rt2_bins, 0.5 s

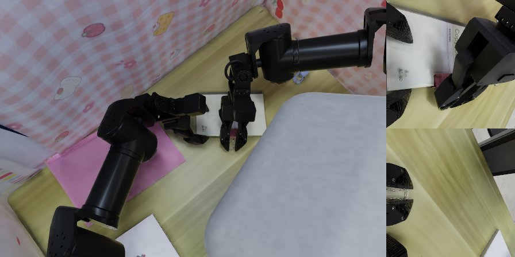R 199 -118 28, -50 43 -75, 64 77 1, 17. L 301 -114 10, -41 -50 -76, -76 65 -2, 77. Camera 167 58 886, 17 -14 -97, -64 -77 0

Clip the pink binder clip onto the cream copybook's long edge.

0 132 126 139 143 145 129 134 126 127 132 127 127 127 6
